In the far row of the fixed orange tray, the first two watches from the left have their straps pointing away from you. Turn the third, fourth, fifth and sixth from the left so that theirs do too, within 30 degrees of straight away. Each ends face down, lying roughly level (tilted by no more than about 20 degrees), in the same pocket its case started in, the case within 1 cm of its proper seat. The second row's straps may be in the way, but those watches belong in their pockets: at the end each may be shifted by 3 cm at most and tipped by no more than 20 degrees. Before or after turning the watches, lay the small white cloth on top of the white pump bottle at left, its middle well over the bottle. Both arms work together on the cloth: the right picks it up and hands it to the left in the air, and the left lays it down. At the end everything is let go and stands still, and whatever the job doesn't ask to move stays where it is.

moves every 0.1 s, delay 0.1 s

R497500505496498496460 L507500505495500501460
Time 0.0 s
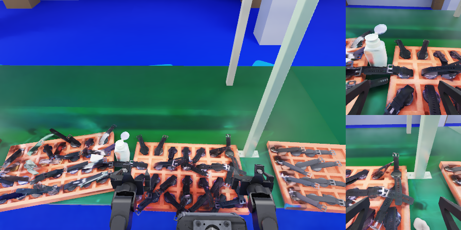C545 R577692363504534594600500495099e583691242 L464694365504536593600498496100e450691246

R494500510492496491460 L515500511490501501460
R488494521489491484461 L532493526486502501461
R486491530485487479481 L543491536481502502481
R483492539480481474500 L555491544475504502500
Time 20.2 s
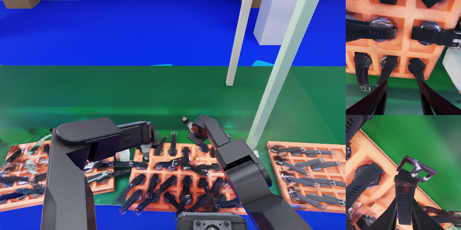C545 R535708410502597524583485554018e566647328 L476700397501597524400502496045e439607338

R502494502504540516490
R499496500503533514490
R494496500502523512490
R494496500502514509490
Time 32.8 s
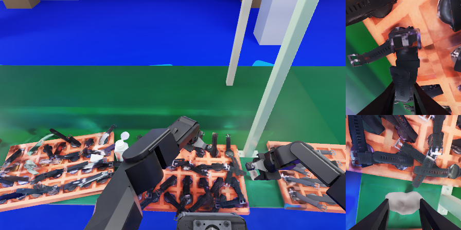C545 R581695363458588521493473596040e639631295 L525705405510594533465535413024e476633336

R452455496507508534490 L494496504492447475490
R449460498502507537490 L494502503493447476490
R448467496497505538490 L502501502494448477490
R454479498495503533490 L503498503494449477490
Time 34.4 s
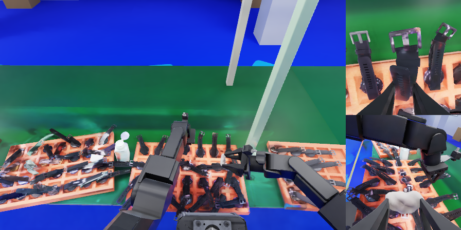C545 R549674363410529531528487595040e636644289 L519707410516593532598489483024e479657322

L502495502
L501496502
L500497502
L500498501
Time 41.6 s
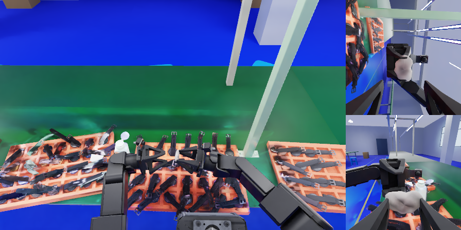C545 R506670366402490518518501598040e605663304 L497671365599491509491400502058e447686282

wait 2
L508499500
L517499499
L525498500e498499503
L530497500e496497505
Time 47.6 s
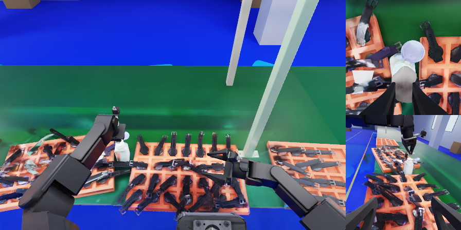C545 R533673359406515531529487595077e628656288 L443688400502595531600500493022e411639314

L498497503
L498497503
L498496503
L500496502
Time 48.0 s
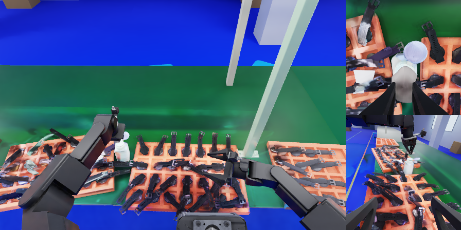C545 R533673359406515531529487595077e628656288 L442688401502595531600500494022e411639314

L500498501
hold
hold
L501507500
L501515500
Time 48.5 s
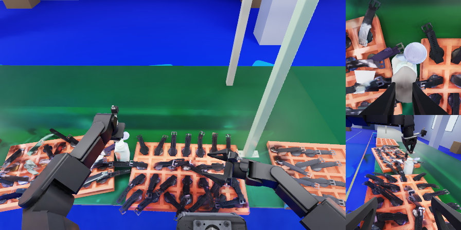C545 R533673359406515531529487595077e628656288 L442688401502595531600500494022e412639314

L502519499
L501521497
L500521495
L499521493
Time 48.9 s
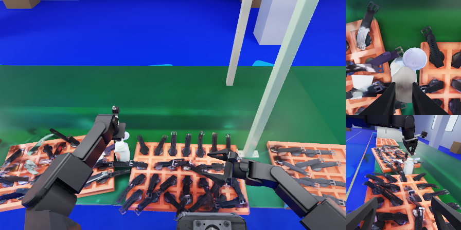C545 R533673359406515531529487595077e628656288 L443691403502595532600499495022e413640315

L500516493
L501512494
L501510494e498500499
L501510494e498500499
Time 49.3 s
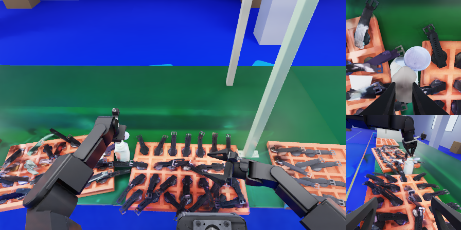C545 R533673359406515531529487595077e628656288 L443693402503595532600498495022e413641315

L498507496
L498504497
L497503498
L499503498
L500503498
L500503498
L500503498
L500502498
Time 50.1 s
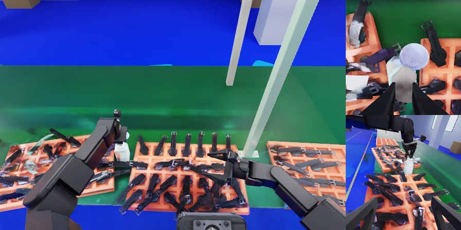C545 R533673359406515531529487595077e628656288 L444695402503595531600499494022e413641315

hold
hold
hold
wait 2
L499500500500500500534
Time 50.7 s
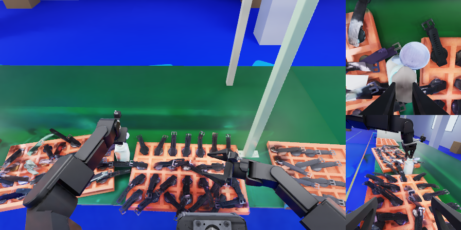C545 R533673359406515531529487595077e628656288 L443695401503595530600499494022e413641315

L499500500500500500534
L500500500500501500523
L500500500500500500505
hold
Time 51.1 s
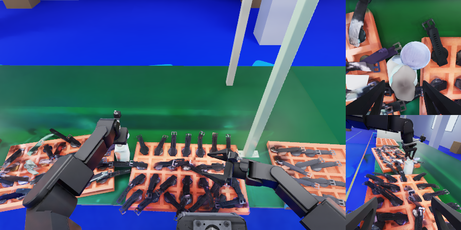C545 R533673359406515531529487595077e628656288 L443695401503595530600499494054e413641314

hold
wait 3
L500492498
L500484495
L500470491503501500500
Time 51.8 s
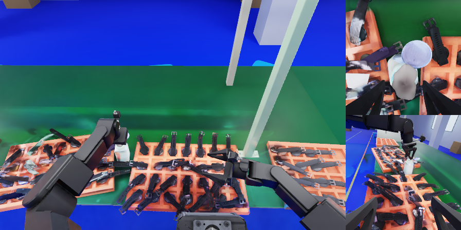C545 R533673359406515531529487595077e628656288 L442694400502596529600500495054e411640313

L502460489505502500500
L504460484510502499500
L505464481515502499500
L505476480512502500500e478496477
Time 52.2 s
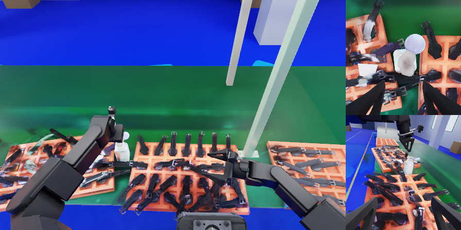C545 R533673359406515531529487595077e628656288 L441681394501592540600500496054e405638308

L506482485509502500500e484494484
L507488493505503500500
L506494497502502499500
L503499499
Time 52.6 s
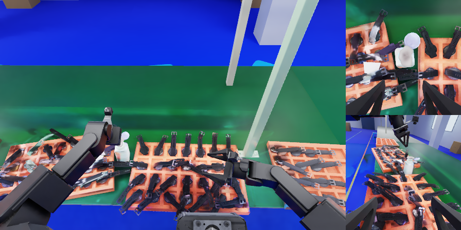C545 R533673359406515531529487595077e628656288 L442676390502588547600501495054e400637303

L502498500
L502498500
L502497500
L502498500
L502499500
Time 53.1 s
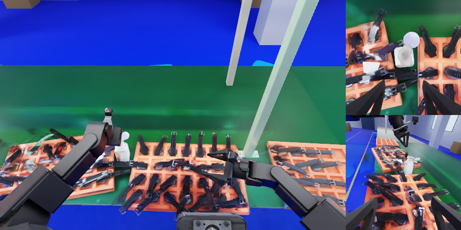C545 R533673359406515531529487595077e628656288 L442677390502588547600501494054e400637303

hold
hold
hold
hold
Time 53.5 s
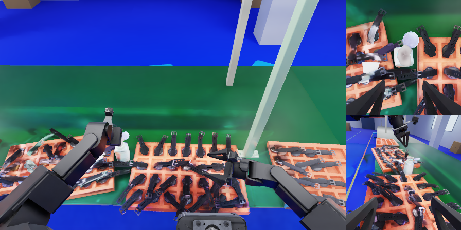C545 R533673359406515531529487595077e628656288 L442677390502588547600501494054e400637303

hold
hold
hold
hold
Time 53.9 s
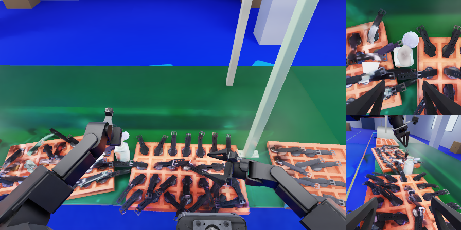C545 R533673359406515531529487595077e628656288 L442677390502588547600501494054e400637303

hold
hold
hold
hold
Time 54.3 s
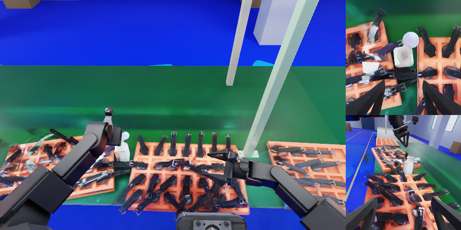C545 R533673359406515531529487595077e628656288 L442676390502588547600500494054e400637303

done
